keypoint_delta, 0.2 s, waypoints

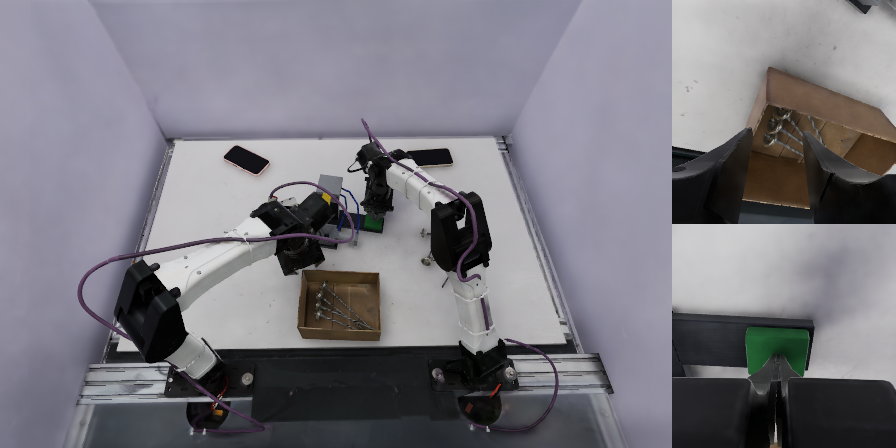R 109 884 585, 2 97 26, 99 2 -15, 0. L -78 792 386, -2 94 34, 93 -11 36, 44. Camera 926, 0 85 53, 100 0 0

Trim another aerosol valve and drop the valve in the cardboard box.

R499511501502500498502500498 L476494516524506470506501507
